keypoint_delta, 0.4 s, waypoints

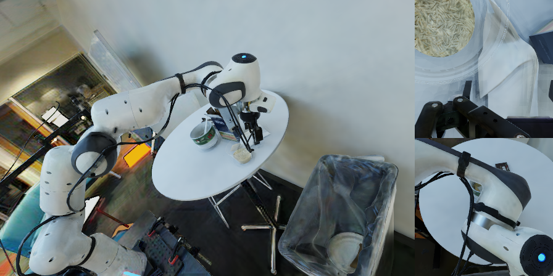R -77 499 671, -28 94 21, -15 -26 95, 87. Camera 519, -29 50 81, 87 50 0

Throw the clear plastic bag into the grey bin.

R501502502503500496503504497
